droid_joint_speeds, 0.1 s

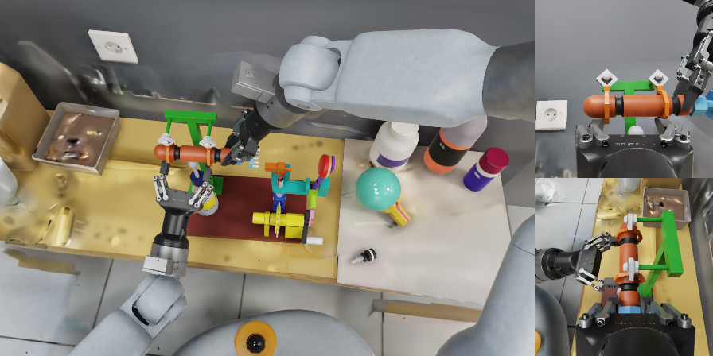R joints -116 -64 66 96 98 -21 -28, 515 -19 270, 14 48 -87, 96 -29 0, 32. L joints 51 -52 26 -99 -22 -31 -30, 551 51 251, 86 -38 34, -39 -92 -4, 77. Camera 84 -4 991, 45 -10 -89, -23 -97 0

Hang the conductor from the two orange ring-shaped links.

[0.04, -0.10, -0.09, -0.02, 0.07, 0.08, -0.01, 1.00, 0.00, 0.00, 0.00, 0.00, 0.00, 0.00, 0.00, 0.24]
